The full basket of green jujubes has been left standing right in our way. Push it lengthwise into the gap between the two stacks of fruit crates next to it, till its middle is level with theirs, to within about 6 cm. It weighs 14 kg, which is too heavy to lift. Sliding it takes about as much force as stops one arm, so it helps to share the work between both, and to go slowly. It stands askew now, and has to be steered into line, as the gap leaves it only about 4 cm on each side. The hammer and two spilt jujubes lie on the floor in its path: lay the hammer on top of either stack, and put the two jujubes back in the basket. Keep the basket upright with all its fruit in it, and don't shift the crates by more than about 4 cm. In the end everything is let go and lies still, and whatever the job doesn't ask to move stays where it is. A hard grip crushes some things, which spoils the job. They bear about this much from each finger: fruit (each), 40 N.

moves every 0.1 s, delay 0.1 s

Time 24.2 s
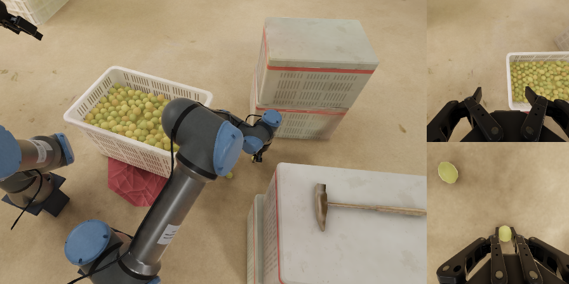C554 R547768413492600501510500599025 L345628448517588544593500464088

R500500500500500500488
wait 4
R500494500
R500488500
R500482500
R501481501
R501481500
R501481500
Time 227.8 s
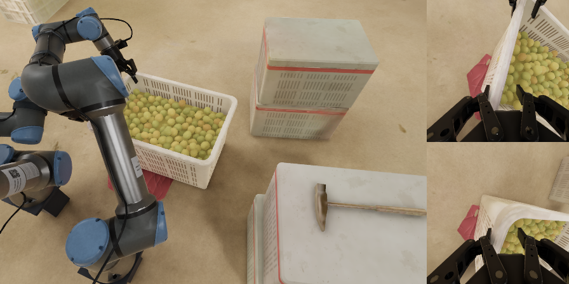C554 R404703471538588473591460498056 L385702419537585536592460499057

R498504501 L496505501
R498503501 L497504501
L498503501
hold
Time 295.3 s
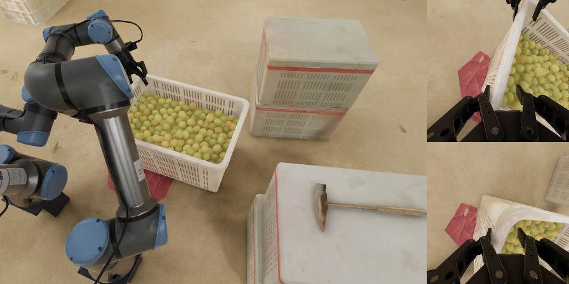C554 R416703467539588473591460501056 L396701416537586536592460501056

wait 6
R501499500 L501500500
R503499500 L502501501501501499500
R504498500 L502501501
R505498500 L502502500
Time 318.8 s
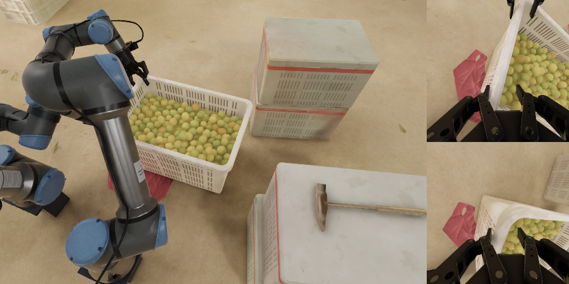C554 R418701465540588474591459500056 L401701414537585537592460500056

R504502499 L499503500
R504501498 L499502499
R504499499 L501501499
R505497499 L501500499
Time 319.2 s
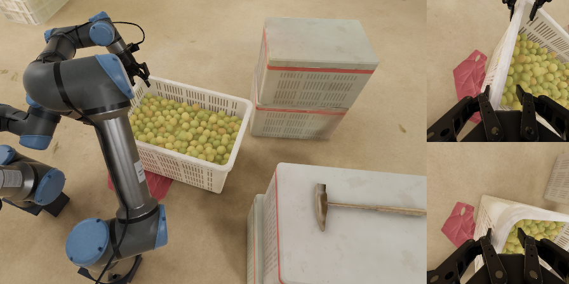C554 R419703465540588474591459500056 L401701414538585537592460500056

R505497500 L502499499
R505497500 L502498499
R506496499 L503498499
R506496499 L503498499
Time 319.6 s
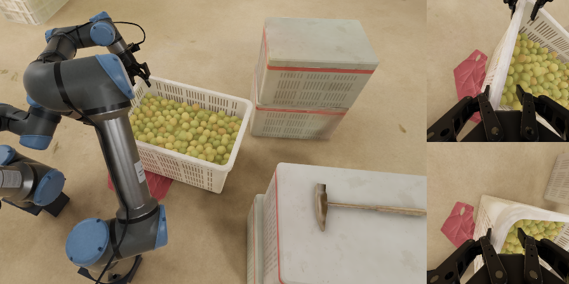C554 R420703465540588474591459500056 L401701414537585537592460500057

R506495499 L503497499
R506495499 L504497499
R507494499 L504496499
R507494499 L504496499
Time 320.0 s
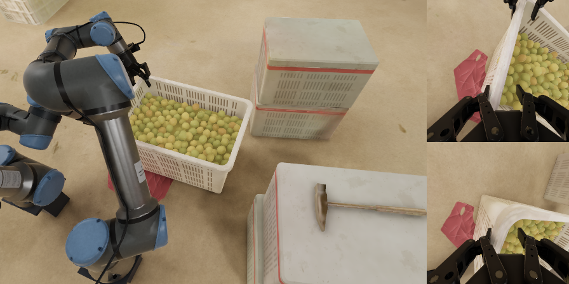C554 R420703465539588474591459500056 L401701414536586537592461500057

R507493499 L504495499
R507493499 L504496500
R507494499 L504496500
R507493499 L504495500
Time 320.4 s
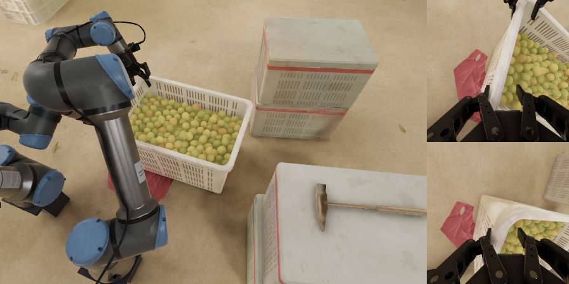C554 R420703464539588474591459500056 L402701413536586537592461500057

R508493499 L505495499
R508493499 L505495499
R507494499 L504496499
R507495499 L504497500
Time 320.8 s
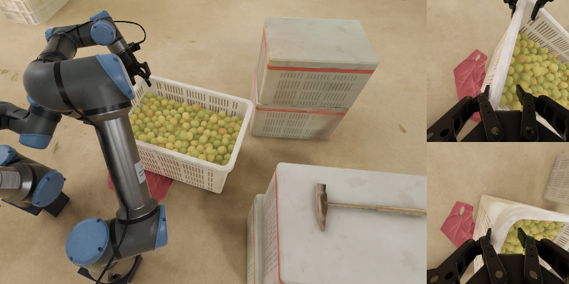C554 R420702464539588474591459500056 L402700413536586537592461500057

R507495499 L504497500
R507495499 L504497500
R507495499 L504497499
R507495499 L504497499
R508496499 L505498499
R508496499 L505498499
R508496499 L505498499
R500500500 L500500500500500500500
L500500500
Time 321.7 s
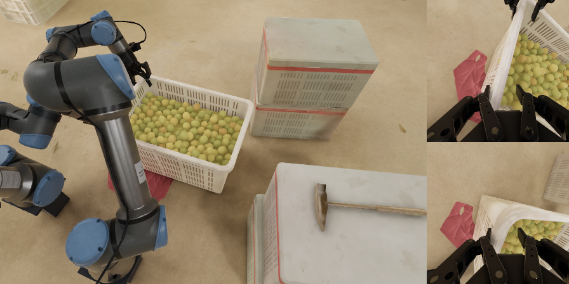C554 R420703465539588474591459500056 L402700414536585537592461500056

R498494501
R498495500 L500499500
R498495501 L497500501
L497500501
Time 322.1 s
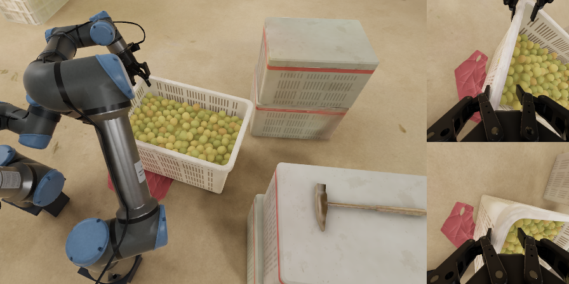C554 R420703465540588474591459500056 L401700414536585537592461500056

L496500500
hold
hold
hold
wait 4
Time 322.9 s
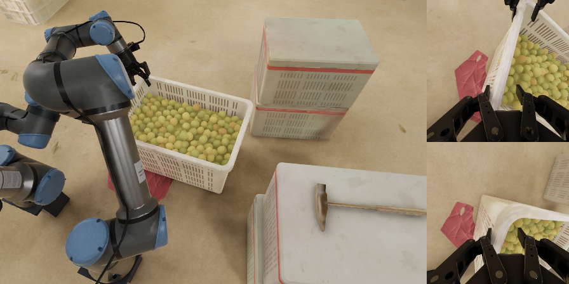C554 R420702465540588474591459500056 L400700414537585537592461500056

R500500500500500501500 L500502500500500499500
L501503500499500498500
L501503500
R502501500 L501503500
L501504499
L502504499
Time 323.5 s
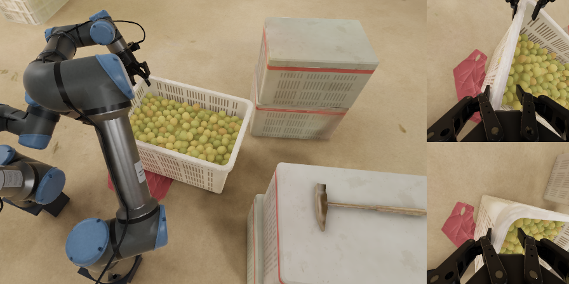C554 R420702465539588474591460500056 L401701414538585536591459501056

R502501499 L502503499
R503500499 L502501500
R504499499 L502499500
R505499499 L502498500
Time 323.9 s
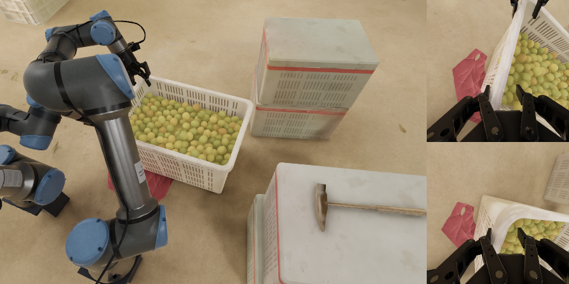C554 R420702465539588474592460500056 L401702414538585536591459501056

R506498498 L502498500
R507498498 L502499500
R507498498 L502498500
R507497498 L503497500
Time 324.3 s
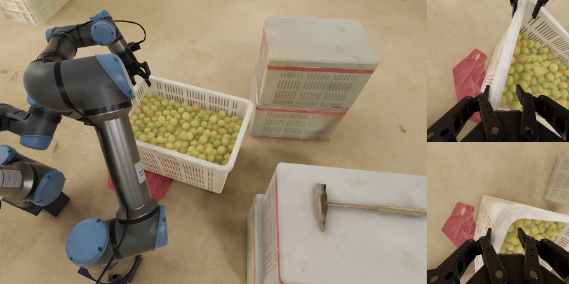C554 R420702465538589474592460500056 L402701413537585536591459501057

R508496498 L503497500
R508496498 L503497500
R508496498 L503496500
R509495498 L504496500
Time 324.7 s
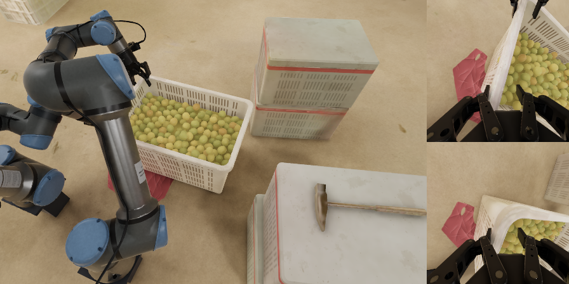C554 R420702465538589474592460500056 L402701413537586536592460501057

R509495498 L504495500
R509494498 L504495500
R509494498 L504495500
R510494498 L505495500
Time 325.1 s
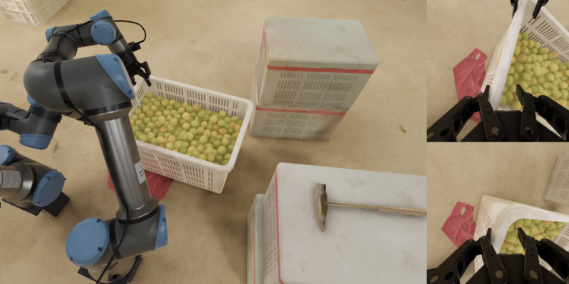C554 R420702465538589474592460500056 L402701413537586536592460501057

R509495498 L504496500
R509495498 L504496500
R509496498 L504496500
R509496498 L504497500
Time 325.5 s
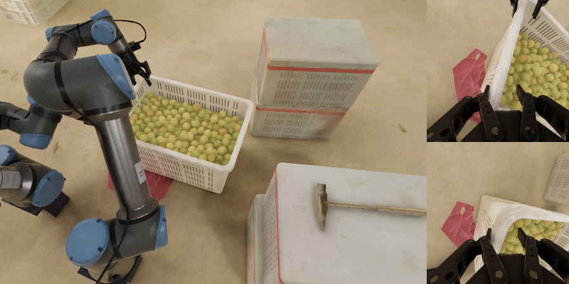C554 R420701465538589474592460500057 L402700413537586536592460501057

R509496498 L504497500
R509496498 L504497500
R509496497 L505497500
R509496497 L505497499
R510496497 L505497499
R500500500500500500500 L500500500500500500500
R500500500 L500500500
L498500500
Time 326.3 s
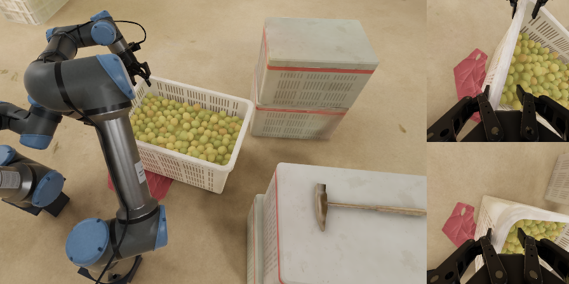C554 R420702465538589474592460500056 L402701413536586536592461502057

R494504504 L496500502
R494502503 L495500503
R495502502 L497500502
R498502500
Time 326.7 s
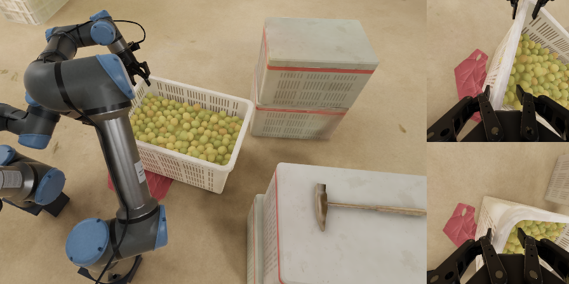C554 R419702466538589475592460500056 L400701414537586536592460501056

R499502500
R499502500
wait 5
R501499499499500499500 L501501500
R502498498 L503502500501501500500
R504498497 L504502501
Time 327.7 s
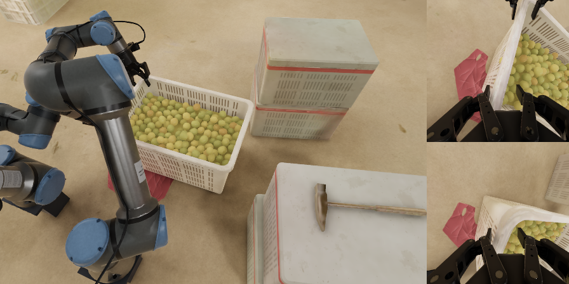C554 R419703466539588474592460500056 L401701414537586536592460501056

R504498497 L503503500
R505497498 L502502500
R505496499 L502500500
R505497500 L502499499
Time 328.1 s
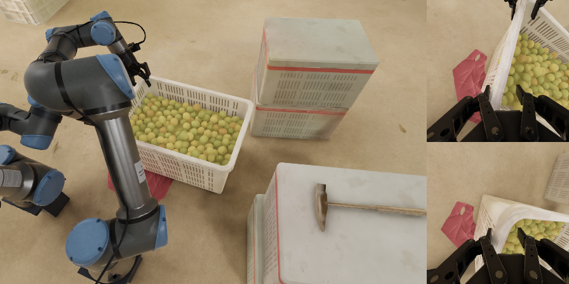C554 R420703465539588473591460500056 L402702414537585537592460500056

R505497499 L502498499
R505497499 L502499499
R506497499 L503499500
R506496499 L503498500
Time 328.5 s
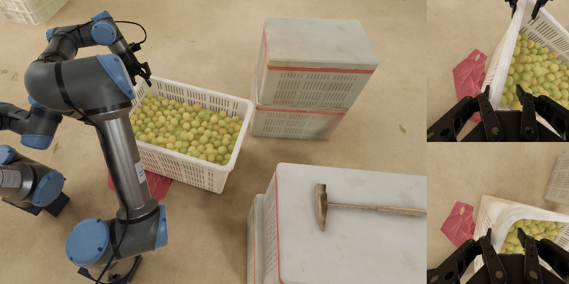C554 R420703465539588473592460501056 L402701414537586537592460500057

R506496499 L503497499
R506495499 L503496499
R507495499 L504496499
R507494499 L504496499
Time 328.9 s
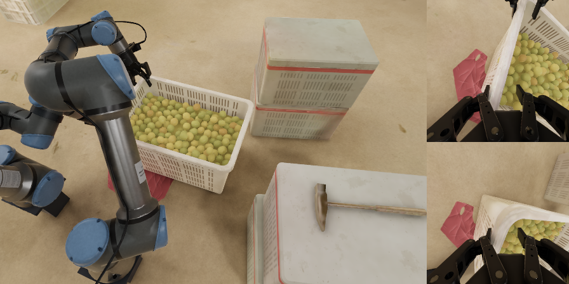C554 R421703465539588473592460501056 L402701414536586536592461501057

R507494499 L504495499
R508493499 L504495499
R508493499 L505495499
R508493499 L505495500
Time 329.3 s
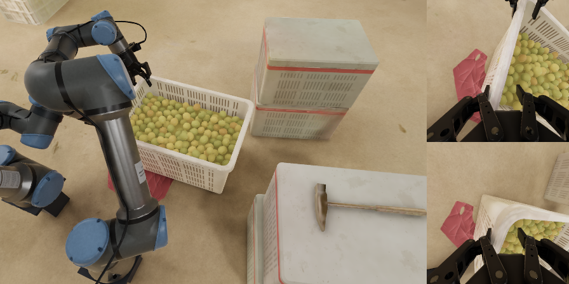C554 R421702465539588473592460501056 L403701413536586536592461501057

R508493499 L505495500
R508494499 L504496500
R508494499 L504496499
R508494499 L504496499
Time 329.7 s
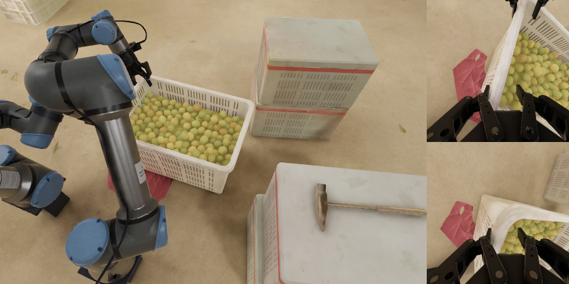C554 R421702465539588473592460501056 L403700413536586536592461501057

R508495499 L505496499
R508495499 L505497499
R508495499 L505497499
R508495498 L505497499
R508495498 L505497499
R508495498 L505497499
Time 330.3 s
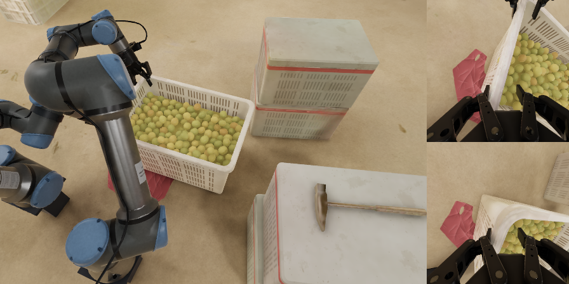C554 R421702464538588473592460501056 L403700413536586537592461501057

R508495498 L504497499
R508495498 L505497499
R507495498 L504497498
R507495498 L505498499
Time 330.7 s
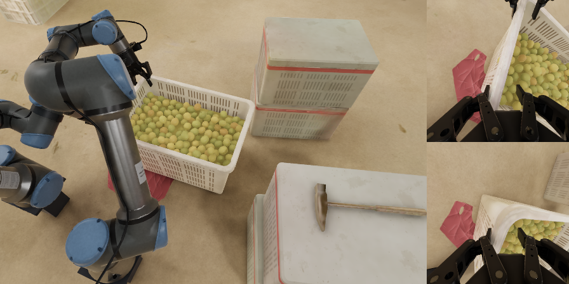C554 R422702464538588473592460500056 L403700413536586537592461501057

R507495498 L505497498
R508495498 L505497499
R500500500 L500500500500500500500
R500500500 L500500500
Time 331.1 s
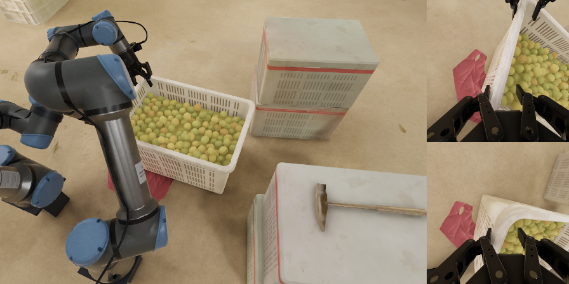C554 R421703464539588473592460501056 L403700414536586537592461501057

R498496502 L498500500
R497498502 L498499502
R497498502 L495500503
L496501502
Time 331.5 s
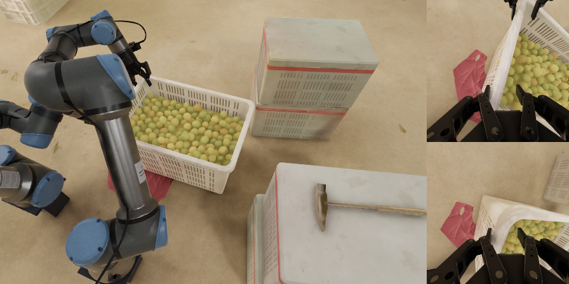C554 R421702465539588474591460500056 L402700414536586537592461501056

hold
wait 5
R501500499 L501501499500501499500
R502501499 L502502498500501497500
R503501498 L503503497
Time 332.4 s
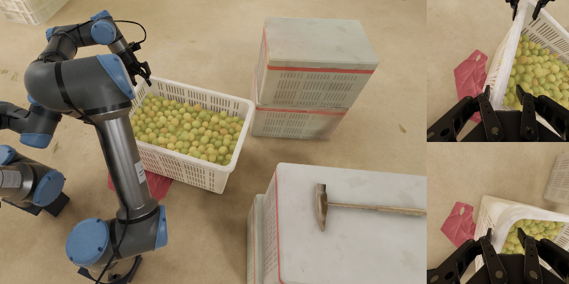C554 R420702465539588473591460500056 L402701414536586537592461501056

R504500498 L503503498
R504499498 L503501498
R504498499 L502500499
R504497500 L502498499
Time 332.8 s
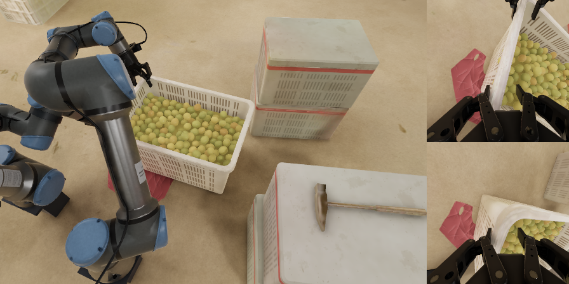C554 R421703464539588473591460500056 L403701413538585536591459500056

R505497500 L502498500
R506497499 L503498500
R507497499 L503498500
R507496499 L503497500
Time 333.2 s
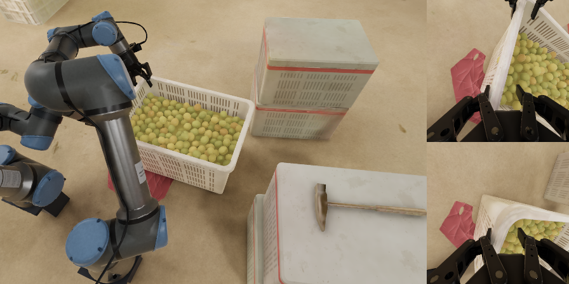C554 R421703464539588473592460501056 L403701413538585536591459500056

R508495499 L503497500
R508495499 L503496500
R508494499 L503496500
R509494499 L504496500
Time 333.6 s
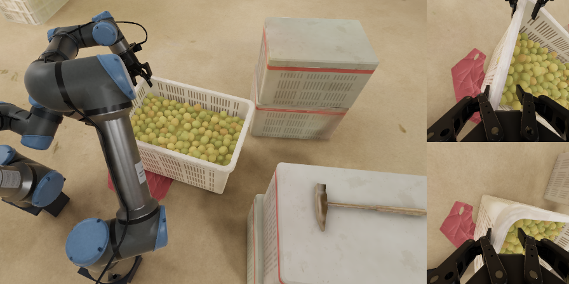C554 R421703464539588473592460501056 L403701413538585536591460501057

R509494499 L504495500
R509493499 L504495500
R509493498 L504495500
R509493499 L505495500
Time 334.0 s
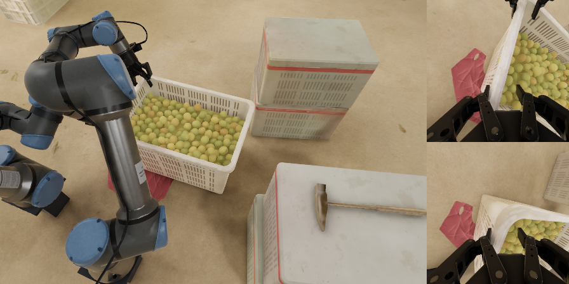C554 R422702464539588473592460501056 L403701413537585536592460501057

R509492499 L505495500
R509493498 L504495499
R509494498 L504496499
R509494498 L504496499
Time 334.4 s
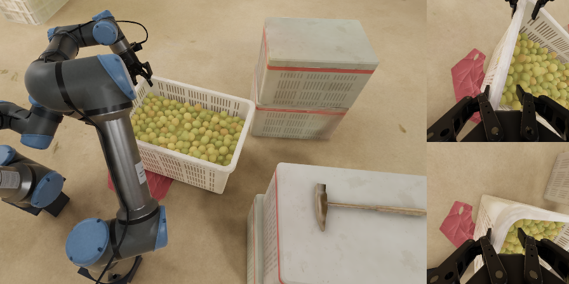C554 R422702464538588473592460500056 L404700413537585536592460501057

R509494498 L504497499
R509494498 L504497499
R509495498 L504497499
R509495498 L505497499
R509495497 L505497498
R509495497 L505497498
R509494497 L505497498
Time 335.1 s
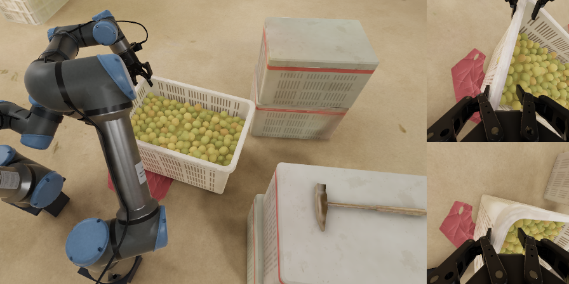C554 R422702464538588474592460500056 L404700413537585536592460501057

R509495497 L505497498
R509495497 L505497498
R509495497 L505497498
R509495498 L505497498
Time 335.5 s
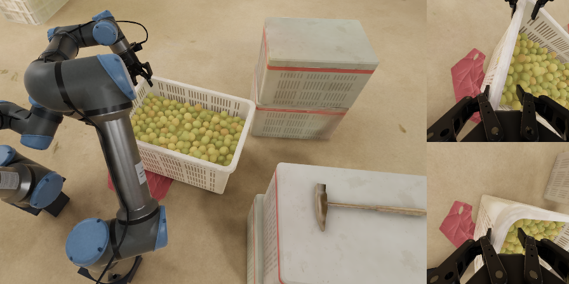C554 R422702464538588474592460500056 L404700412537585537592460501057

R509495498 L505497499
R509495498 L505497499
R509495498 L505497499
R509495497 L505497498
R509495497 L505497498
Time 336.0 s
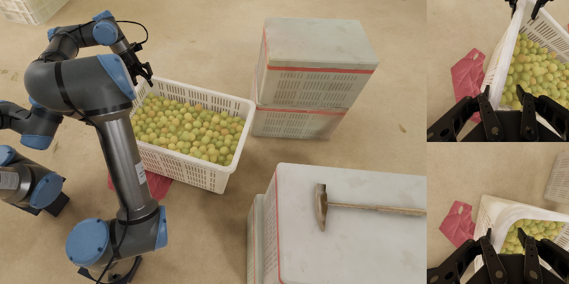C554 R422702464538588474592460500056 L404700412537585536592460501057

R509495497 L505497498
R509495497 L505497498
R509495498 L505497499
R509495498 L505497499
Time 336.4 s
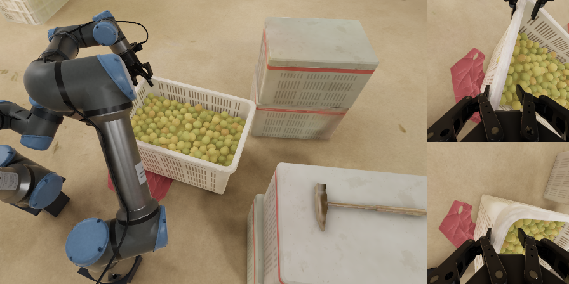C554 R423702463538588474592460500056 L405700412537585537592460501057

R510495497 L505497498
R509495497 L505497498
R509495497 L505497498
R500500500500500500500 L500500500500500500500
R500500500 L500500500500500500500
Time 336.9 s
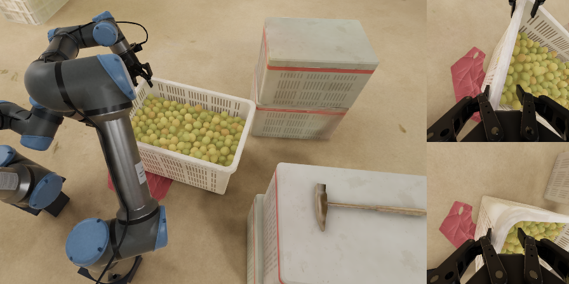C554 R422702464538589474592460500056 L404701411537586536592460501057

R499501502 L499498504
L496501502
L497500502
hold
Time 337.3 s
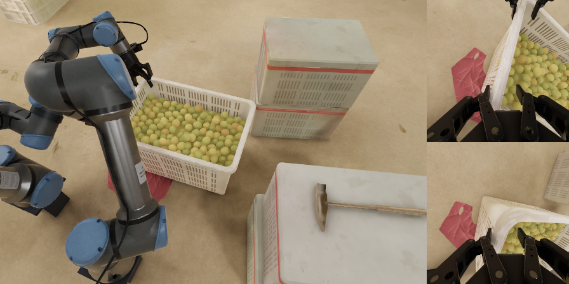C554 R422703464538589474592460500056 L404701412537586536592460501056

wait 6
R499499498500500499500 L501501499
R499499496 L502502498501501499500
R499499495 L502503497
R500498495 L502503497
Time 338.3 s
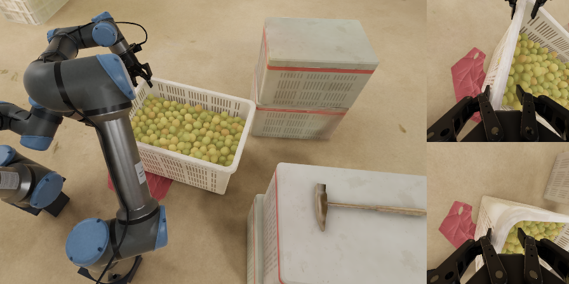C554 R422703463539588474591460500056 L404701412538585536591460500056

R501498497 L502501499
R503498498 L502500499
R504498499 L502498500
R504498499 L503498500
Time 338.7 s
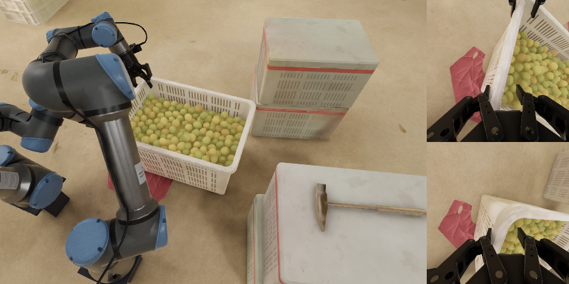C554 R422702462539588474591460501056 L404702411538585536591459500056

R505498498 L503497500
R506498498 L503498500
R507497498 L503497500
R507496498 L504497500
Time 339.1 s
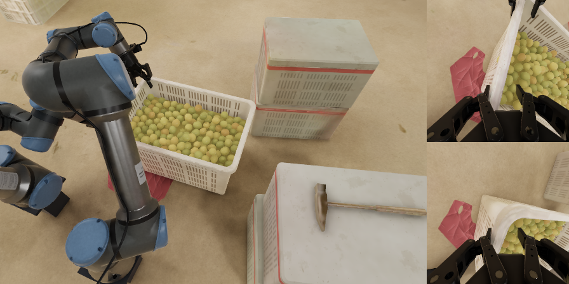C554 R422702462539588474592460501056 L405701411537585536592460500057

R507496498 L504496500
R507495498 L504495500
R508495498 L504495500
R508494498 L505495500
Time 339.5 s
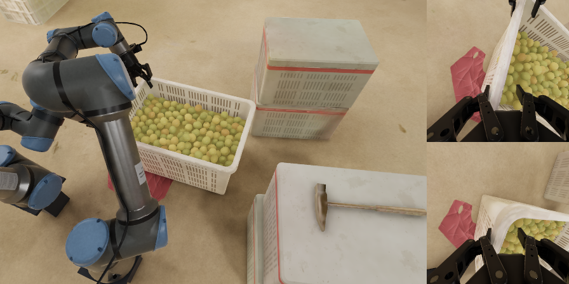C554 R422702462539588474592460501056 L405701411537586536592460500057

R508494498 L505495500
R509494498 L505494500
R509494498 L505494500
R509494498 L505494500
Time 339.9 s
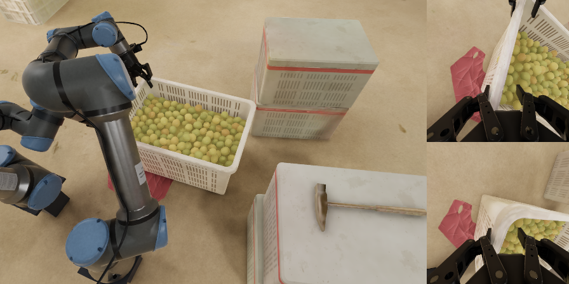C554 R422702462539588474592460501056 L405701411537586536592460501057

R508494498 L505495500
R508495498 L505495500
R508495498 L505496500
R508496498 L505496500
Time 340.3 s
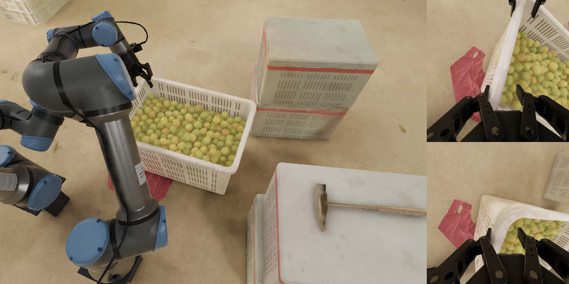C554 R423701462539589474592460501056 L405700410537586536592460501057

R508496498 L505496499
R508496497 L505496499
R508496497 L505496499
R508496497 L505496499
R500500500 L500500500500500500500
R500500500500500500500 L500500500
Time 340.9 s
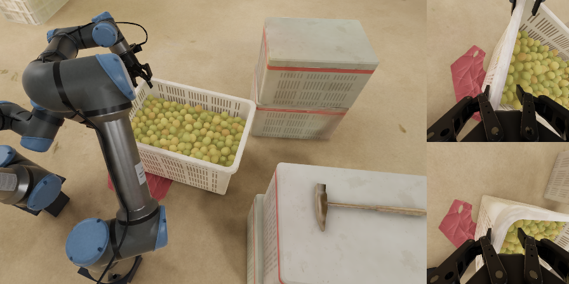C554 R422702462539588474592460501056 L405702410536586535592461501056

R498498504
R499497503
R499499503
hold
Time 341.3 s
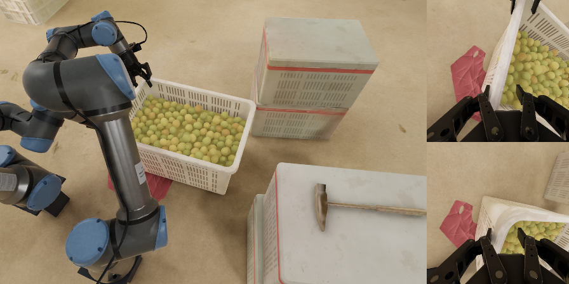C554 R421702463538589474592460501056 L405701409536586536592461501056

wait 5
R500501498
R501501496500501499500 L499500500500500498500
R501501495
R502499496 L499500500
R502498497 L500499500
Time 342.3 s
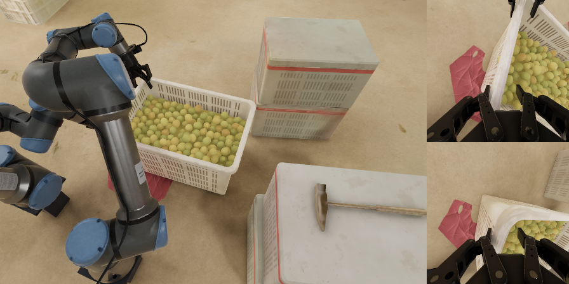C554 R422703462539588473591459500056 L405701410538585536591459501056

R503497499 L501499500
R504496500 L502498500
R504497500 L503498500
R505496500 L502498500
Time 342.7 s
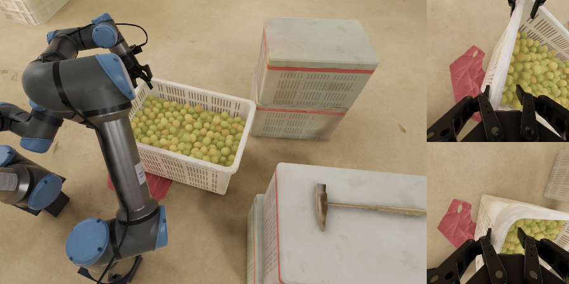C554 R422703461539588473591459500056 L405701410538586536591459501056

R506496499 L503498500
R506495499 L503497500
R506495499 L504496500
R506494499 L504496499
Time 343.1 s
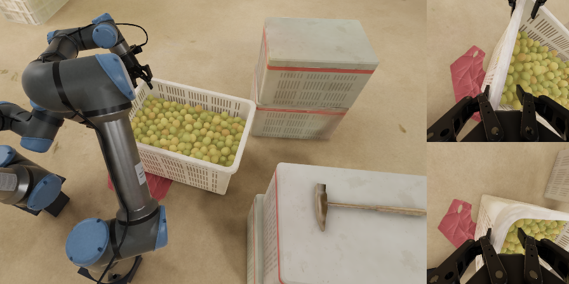C554 R422703461539588473592460500056 L405701410537586536592460501057

R507494499 L504495499
R507494499 L504495500
R507493500 L504495500
R507493500 L505495500
